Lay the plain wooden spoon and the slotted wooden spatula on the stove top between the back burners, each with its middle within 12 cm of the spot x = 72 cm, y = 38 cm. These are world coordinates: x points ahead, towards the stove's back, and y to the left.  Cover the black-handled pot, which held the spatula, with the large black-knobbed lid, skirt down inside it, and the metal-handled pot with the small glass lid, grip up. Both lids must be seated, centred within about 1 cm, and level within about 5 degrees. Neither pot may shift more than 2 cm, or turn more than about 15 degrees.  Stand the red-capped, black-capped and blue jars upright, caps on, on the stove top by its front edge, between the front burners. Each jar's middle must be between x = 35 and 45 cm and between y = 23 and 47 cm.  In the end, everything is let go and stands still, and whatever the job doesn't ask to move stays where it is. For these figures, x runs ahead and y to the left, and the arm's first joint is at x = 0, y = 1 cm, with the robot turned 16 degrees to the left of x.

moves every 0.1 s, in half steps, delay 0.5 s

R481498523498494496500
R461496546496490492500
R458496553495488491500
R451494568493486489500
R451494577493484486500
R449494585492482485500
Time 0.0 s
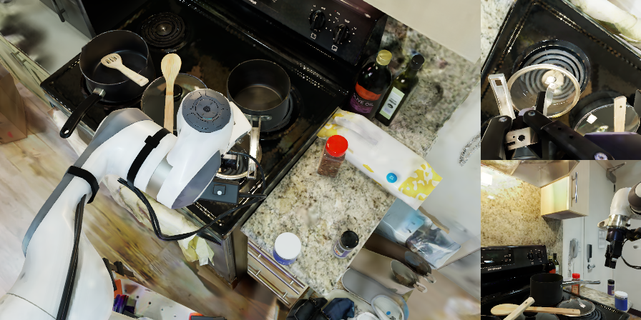C563 R472703347488597522401486509088e424627227

R465494570493486486500
R465496573492486485480
R463496576493484484480
R455496582491482482483
R465496570494486485492
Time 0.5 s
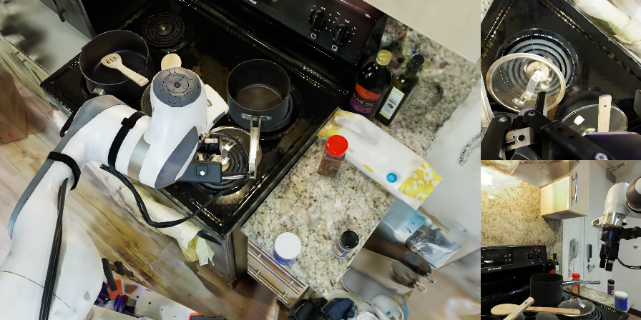C563 R462703356492598518400492499088e424625232

R462498573493486484487
R460498576493486484486
R452498585491484482488
R461498572493486486500
R459500573493486486500
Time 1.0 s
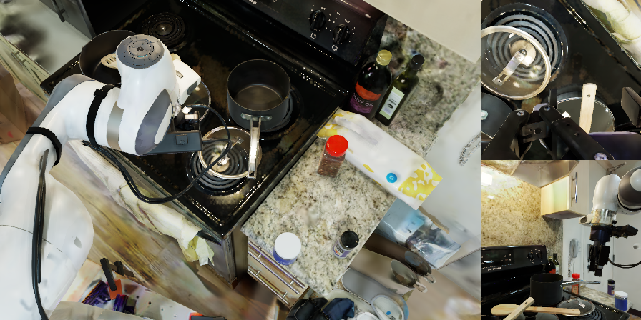C563 R453704366497599513401499490067e426623241

R458500575492484485500
R450498581491482482500
R459496565492488485500
R456498565490488487500
R456498568489486485500
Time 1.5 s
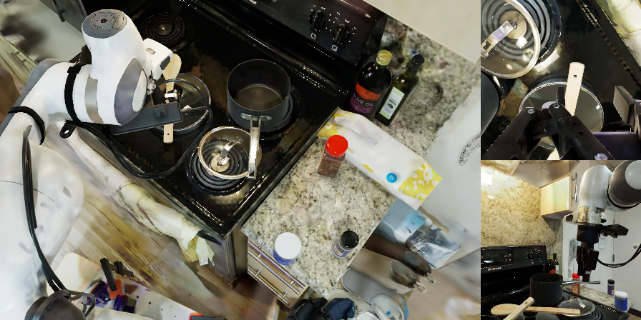C563 R443705378505599509403507479054e426621254

R450496575489484483500
R458496562489488485500
R455498566489486485500
R455498569489486485500
R448496577489484483500
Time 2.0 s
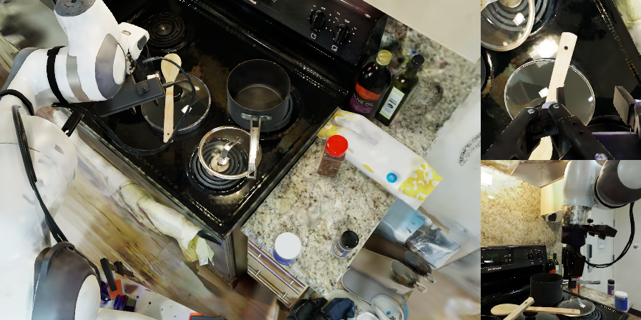C563 R435706389512599508406514468054e427622266

R459496565489488485500
R455498569490488484500
R454498574490486484500
R447498581489484483500
R457498566490488487500
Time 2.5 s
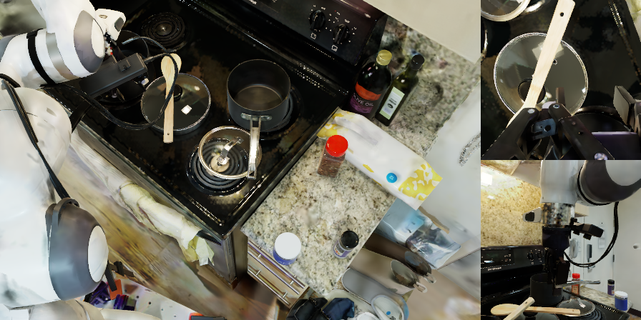C563 R425707400519598505412520457054e426624279

R456502570492488485500
R457504576490486484500
R450504584490484481500
R458502569492486485500
R461514572490484487500
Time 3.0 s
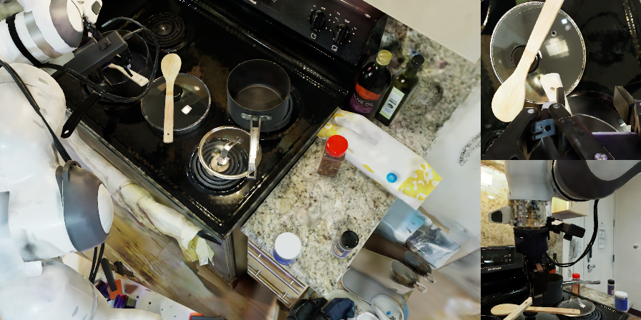C563 R415709411527596502419524447054e424630293

R465520575490482487500
R467524577490482484500
R470520569490486487500
R481526557492488488500
R494524547493488489500
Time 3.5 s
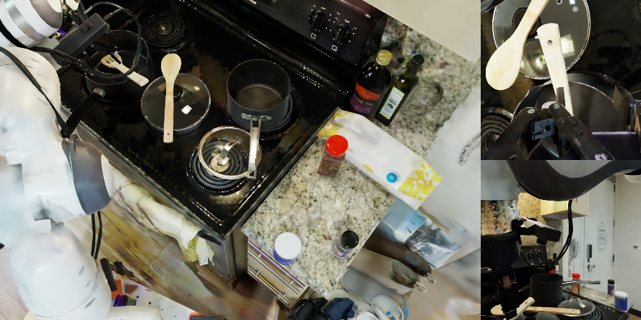C563 R407712422535594502426529439054e419639307

R503522537495490491500
R507516529495492491500
R506510524496494492500
R505504519496494492500
R504502517496494492500
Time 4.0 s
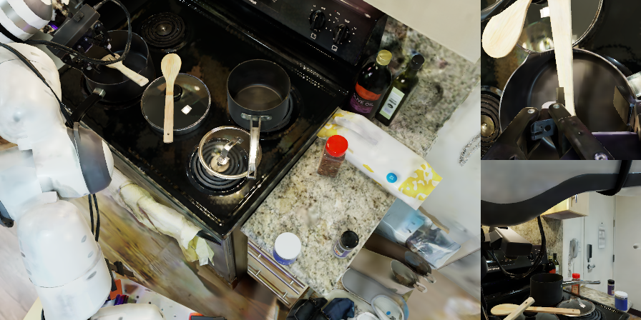C563 R402719432541591501434530431054e414650318

R504502517496494492500
R503502515498494490500
R504500514498494490500
R504496511498496493500
R504492508498498493500
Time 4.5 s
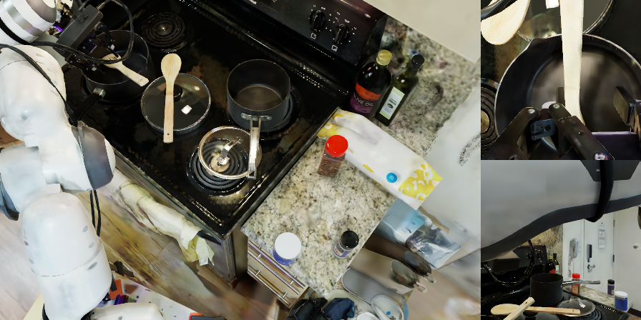C563 R402724436543591501437530428054e413656322

R505488507
R506486505
R505486504
R505486504
R502490504
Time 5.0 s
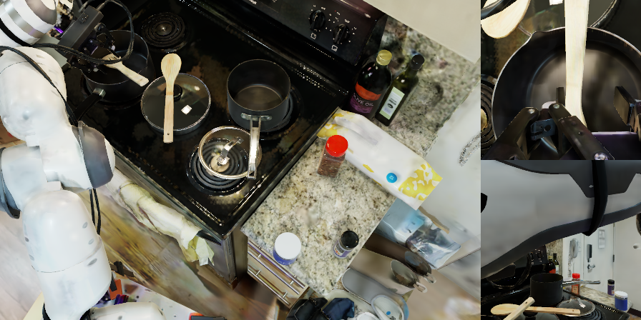C563 R402726437544590501439531427054e412658324

R500494503
hold
hold
hold
hold
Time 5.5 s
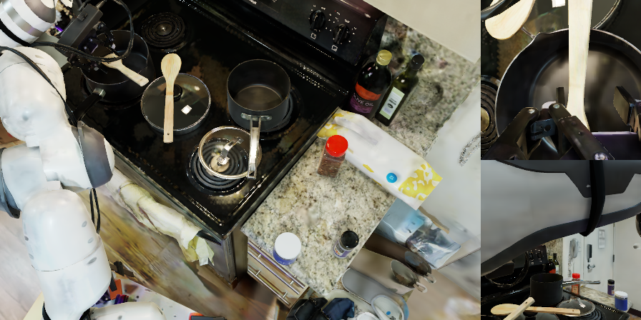C563 R403725437546589501440532427054e411659324

hold
hold
hold
R513518500
R521534500
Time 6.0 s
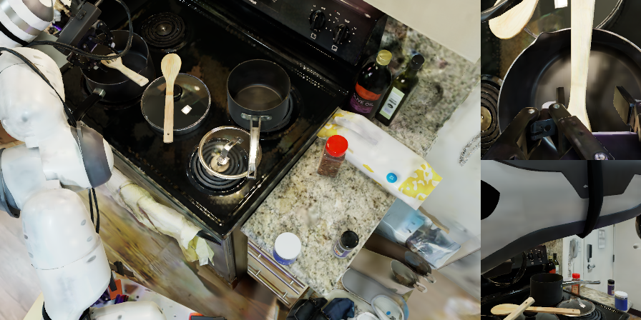C563 R403725438547588501440532426054e410661325

R528546500
R524544502
R522540505
R517534504
R515530504
R513528503
R512528502
R512524502
R510522501
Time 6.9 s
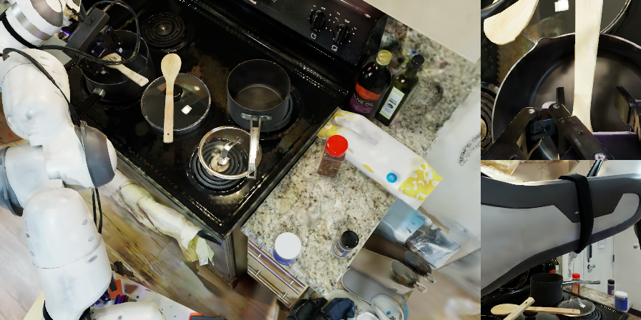C563 R407731438548588499440531426054e412661325

R510520501
R507518501
R506514500
R503510500505500504460
R503508500505500504460
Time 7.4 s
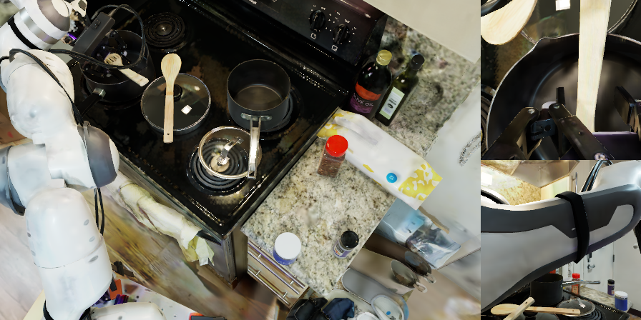C563 R409734438548588499441531426054e412661326

R503508500505500504460
R503508500505500504460
R501506496503502503468
R501504490502502501477
R499504489502502501479
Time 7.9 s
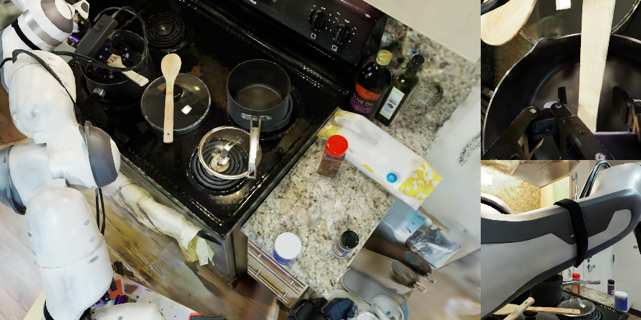C563 R410735438548588499441531426046e413661326

R498504490500502500479
R498504490499502502479
R498504493
R500504497
R498504499
